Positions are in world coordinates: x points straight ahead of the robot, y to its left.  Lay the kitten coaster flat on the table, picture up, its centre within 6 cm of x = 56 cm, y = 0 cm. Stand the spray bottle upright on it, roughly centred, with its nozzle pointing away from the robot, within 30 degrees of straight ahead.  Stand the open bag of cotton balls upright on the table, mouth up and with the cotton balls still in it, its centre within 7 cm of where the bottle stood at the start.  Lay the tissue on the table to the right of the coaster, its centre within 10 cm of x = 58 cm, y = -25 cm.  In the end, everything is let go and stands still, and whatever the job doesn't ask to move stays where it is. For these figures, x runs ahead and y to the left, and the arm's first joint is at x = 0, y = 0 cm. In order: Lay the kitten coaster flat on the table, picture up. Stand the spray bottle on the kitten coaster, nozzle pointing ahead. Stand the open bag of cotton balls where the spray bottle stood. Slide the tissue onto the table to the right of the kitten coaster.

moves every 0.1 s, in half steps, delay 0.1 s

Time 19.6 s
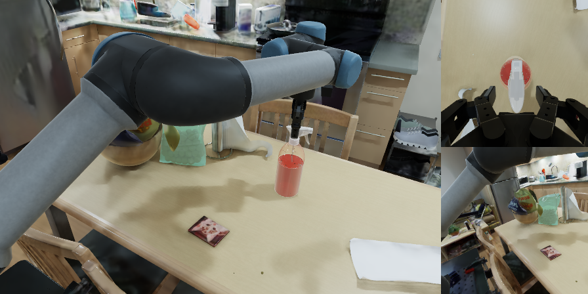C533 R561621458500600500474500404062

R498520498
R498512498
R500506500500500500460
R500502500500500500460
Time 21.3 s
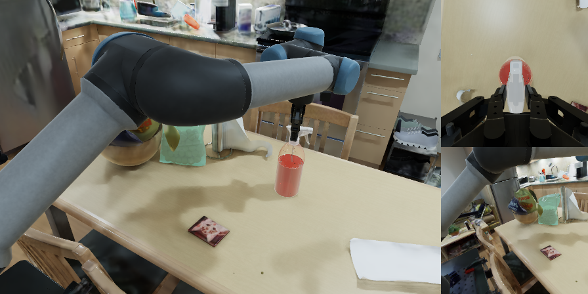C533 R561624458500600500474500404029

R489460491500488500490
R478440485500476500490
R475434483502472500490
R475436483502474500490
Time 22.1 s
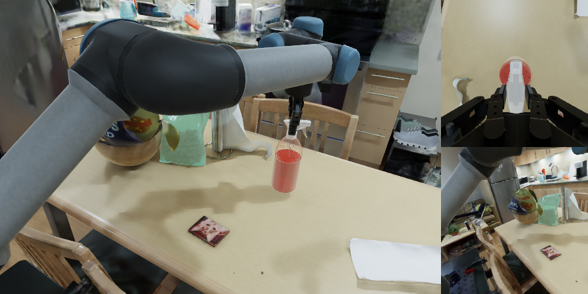C533 R557616456499600500487500401029

R498482500
R500484500
R500484500
R500488500
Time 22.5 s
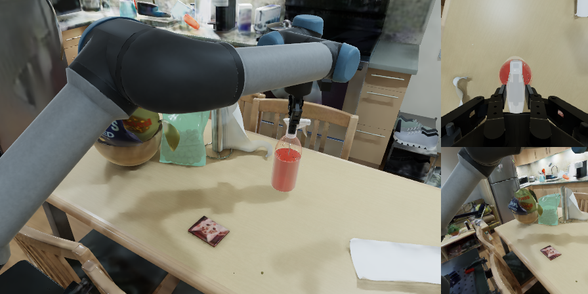C533 R557615456499600500487500401029

R500494500
hold
hold
hold
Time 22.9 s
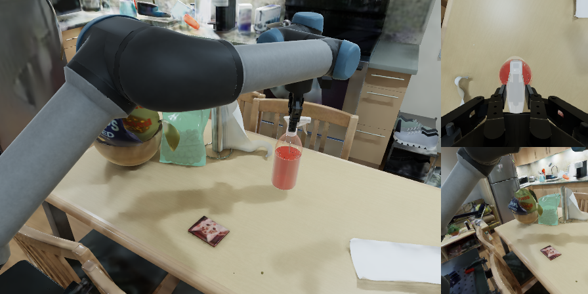C533 R557614456500600500487500401029

hold
R498502498500498500490
R489500493500490500490
R474496485500480500490
R454492476500468498490
R432488463500456498490
R411486452500446498490
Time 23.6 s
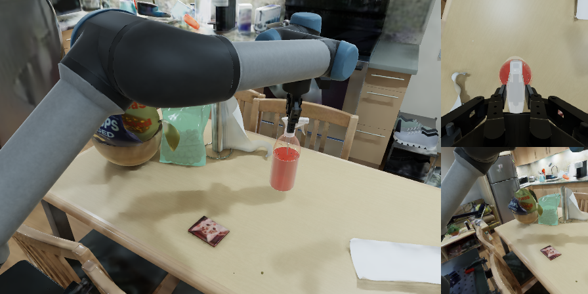C533 R554614454500600500494500400029

R390488436500436500490
R372490423500428500490
R356494407500420500490
R342500394500416500490
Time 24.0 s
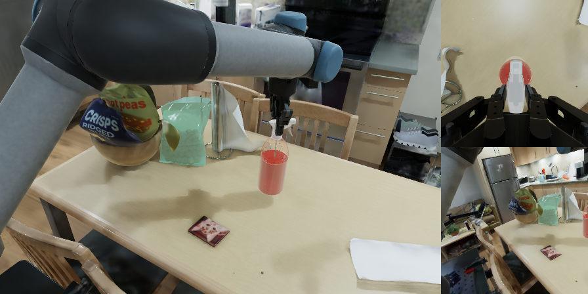C533 R543612446500600500519500402029

R331506384500414500490
R326512376500416500490
R327518372500418500490
R333524373500422500490
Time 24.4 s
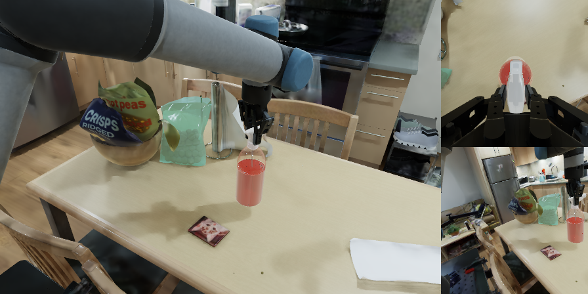C533 R523612433499600500551500414029

R344526380500430500490
R362528392500438500490
R385524409500450500490
R416520433500462500490
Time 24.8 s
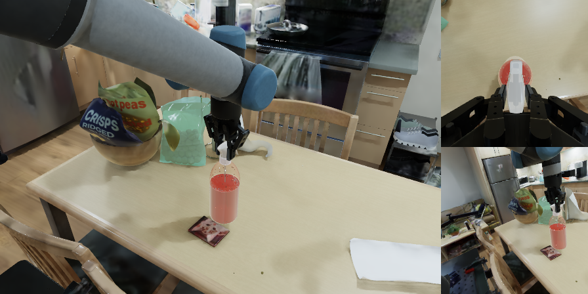C533 R505615418499600500574501433029

R446514457500476500490
R468508476500486500490
R483504490500492500490
R490502497
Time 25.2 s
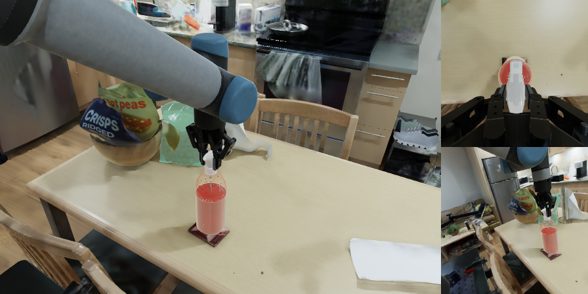C533 R497617412499600500582501442029

R494502499
R496502501
hold
hold
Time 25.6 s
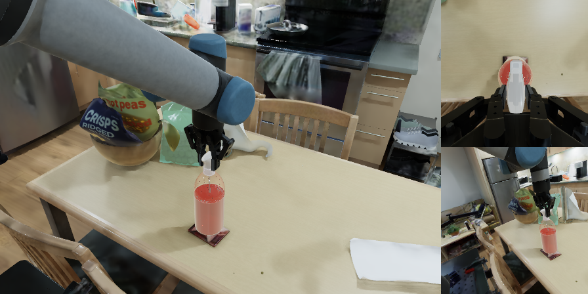C533 R496617411499600500583501444029

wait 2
R500512500
R500524500
R500526500
R500526500
R500522500
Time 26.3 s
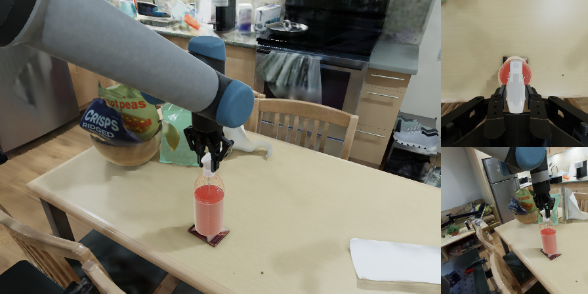C533 R496619411500600500583501444029

R500516500500500500533
R500510500500500500533
R500508498500500500533
R500506498500502500533
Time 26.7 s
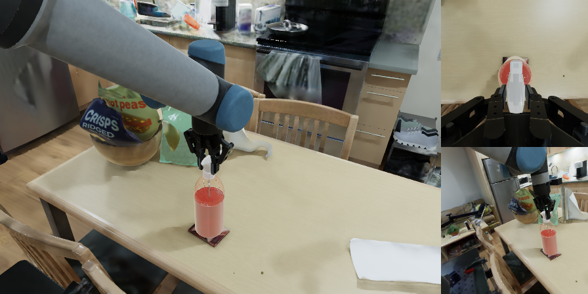C533 R496620412500600501583500444033

R500506498500502500529
R500506498498502500514
R500504498
hold
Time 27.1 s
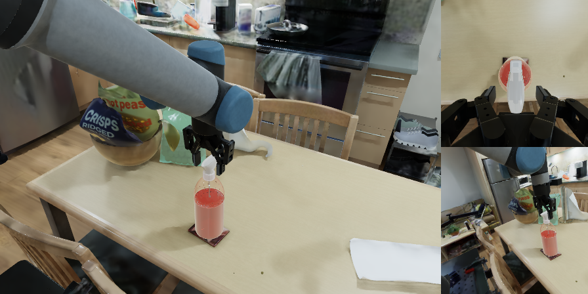C533 R496621412500600501583500444062

hold
hold
hold
hold
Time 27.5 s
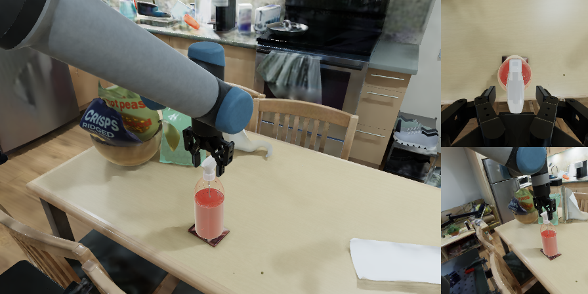C533 R496621411500600500582500443062

hold
R502458502
R502420502
R500414500
R500420500
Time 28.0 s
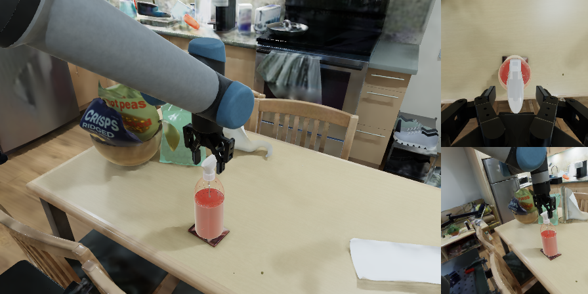C533 R496616411500600499582500443062

R500444500
R500464500
R500480500
R500488500
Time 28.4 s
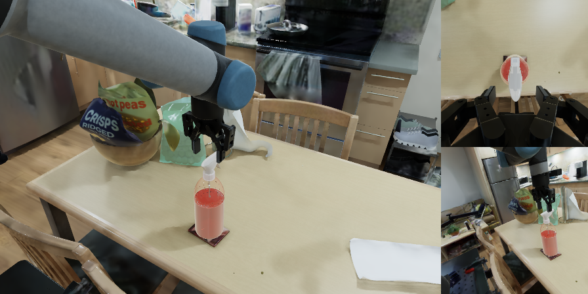C533 R496610411499600499582500443062

R500494500
hold
hold
hold
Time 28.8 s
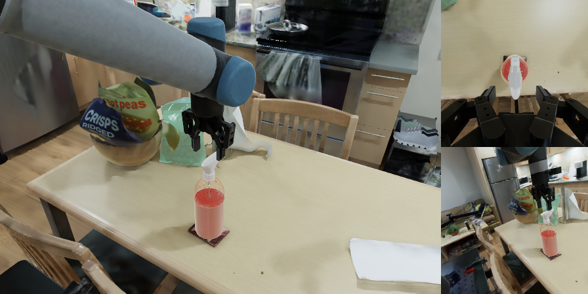C533 R496609411500600500582500443062

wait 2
R501502504
R505498520500504500500
R512494541500508500500
R518488572502514500500
R524484602502520500500
R528480631502526500500
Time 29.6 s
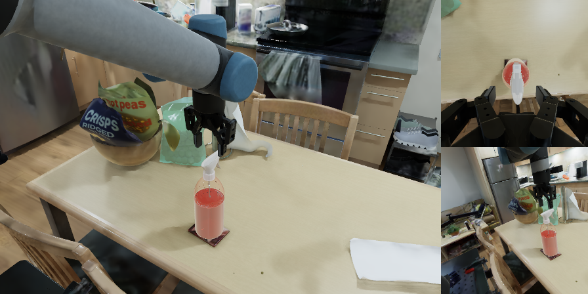C533 R498608417500600501580500440062

R528478660502532500500
R523480685502538500500
R516482704502542500500
R503488718504546499500
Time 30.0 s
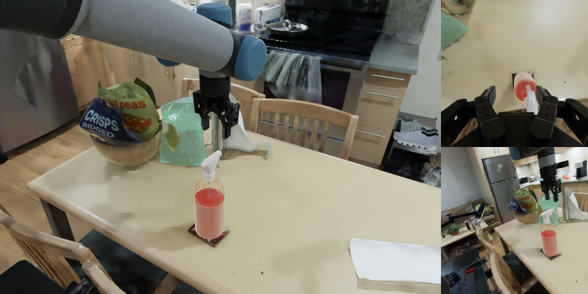C533 R501605434501600502573500432062

R489494728504548499500
R473500732504550499500
R455508732504552501500
R438516726504552501500
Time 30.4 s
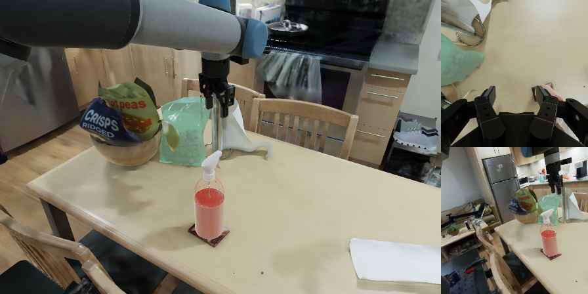C533 R501603461502600503558501419062

R423526716504552501500
R411532702504552501500
R398538684504550501500
R391542664505548503500
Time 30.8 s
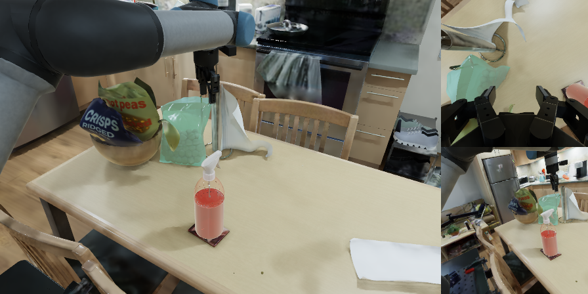C533 R493605487502600505539504408062

R388546642505544503500
R392546622505540503500
R397544601505536503500
R408542579502532502500
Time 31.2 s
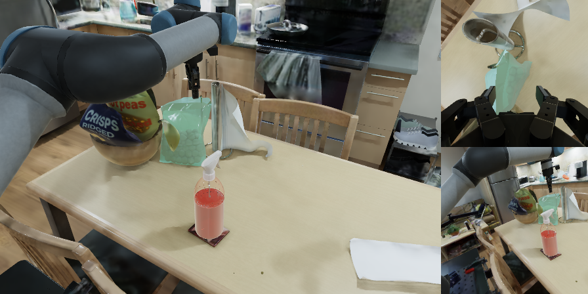C533 R480609506503600507522506403062

R423536559502526502500
R443528540500518502500
R463520525500512502500
R478516513500506502500
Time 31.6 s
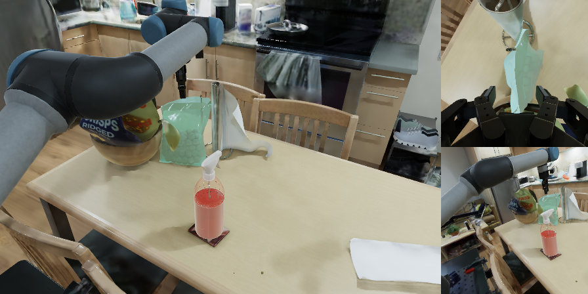C533 R470613514503600508510508401062

R489512506
R494510503
R496508501
R498508500
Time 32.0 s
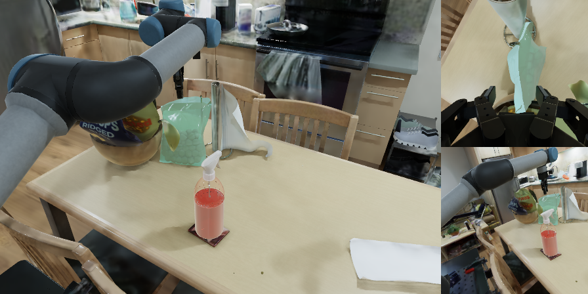C533 R468614515502600508509508401062

R498508500
R498506500
hold
hold
hold
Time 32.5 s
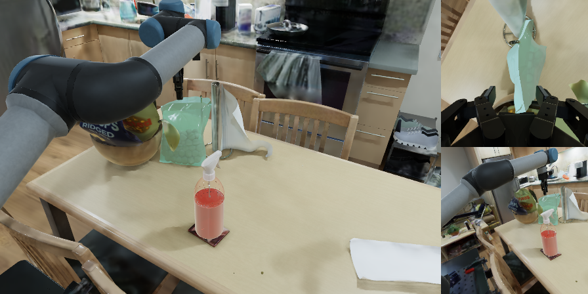C533 R468615515502600508508508401062

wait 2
R502510498498502500500
R503522494496502501500
R503534492494502501500
R505542489492502501500
R505544489492502501500
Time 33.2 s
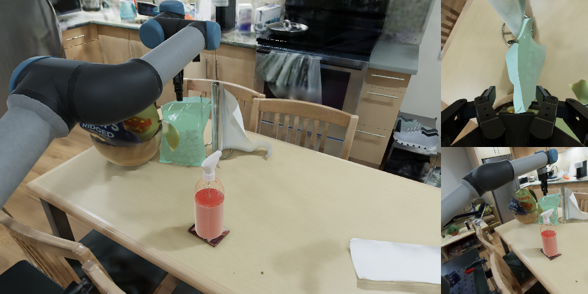C533 R468617515502600507508506401062

R505548489492502501500
R505548491492502503500
R505548493492504503500
R505550495492504503500
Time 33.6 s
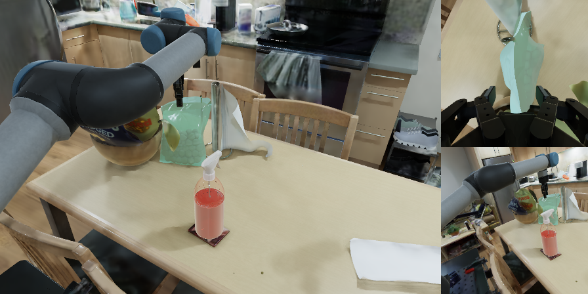C533 R468622514501600504507504400062

R505548495492504503500
R506536497494502501460
R506524497496502501460
R506514497498502500460
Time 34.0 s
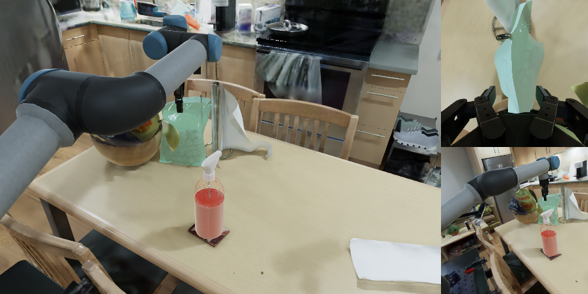C533 R468628513500600500506500400062

R506506497
R506504499500500500472
R506502499500500500487
R506502499500500500492
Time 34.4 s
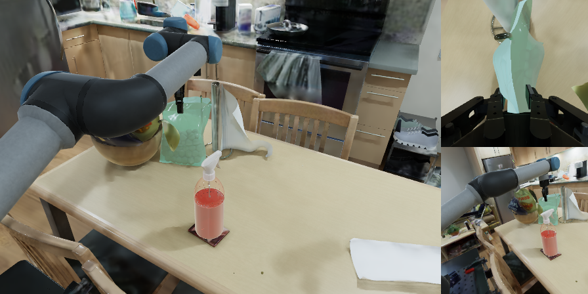C533 R468628513500600500506500400030

R506502499500500500492
R506502499500500500492
R506502497
R504502497
R504502497
hold
R509492495
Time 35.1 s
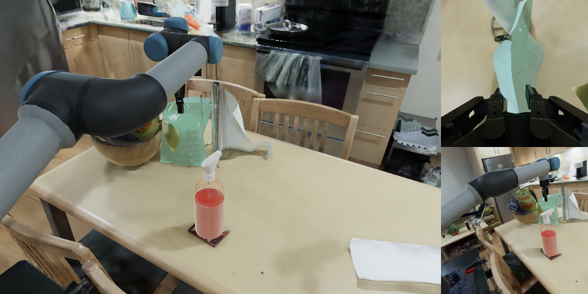C533 R468628513500600500506500400030

R515482490
R542460466500510500490
R567436444500520500490
R589416425500528500490
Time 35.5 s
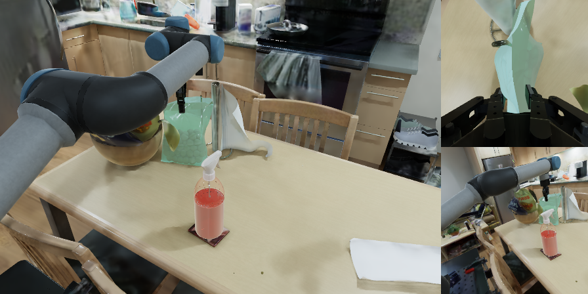C533 R470627512500600500505500400030

R603402411500534500490
R608394404500538500490
R585416426502530500490
R584414424502530500490
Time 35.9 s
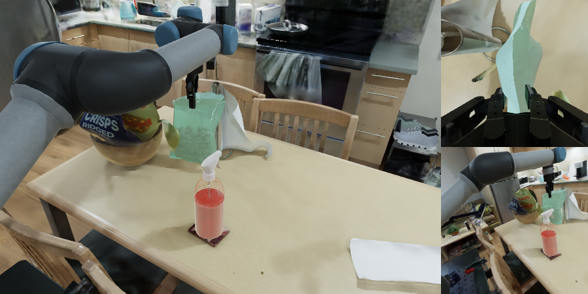C533 R482617502500600499492499400029

R588412423502532500490
R598404416502534500490
R601400412502536500490
R599402412500536500490
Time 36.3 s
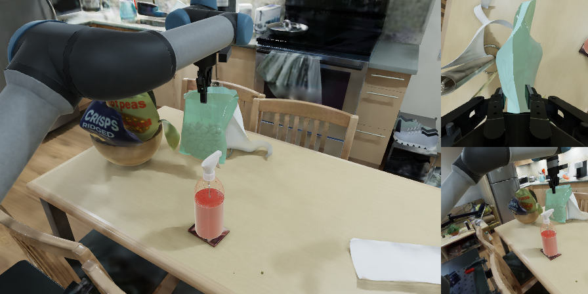C533 R495607492500600500477500403029

R579420429500528500490
R559436445500522500490
R536456465500514498490
R519470479500508498490
